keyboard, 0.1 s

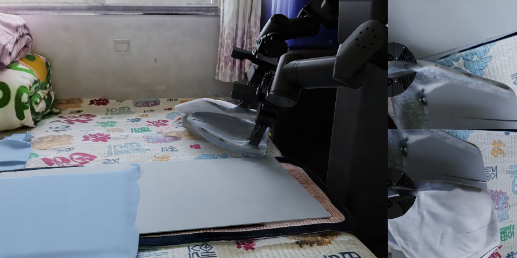R 180 327 1359, -37 91 18, -1 -20 98, 10. L 199 412 1186, -21 90 39, 21 -35 91, 13. Camera 494, 0 30 95, 100 0 0

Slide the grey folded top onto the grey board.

R> x10 L> r12 s1 x13
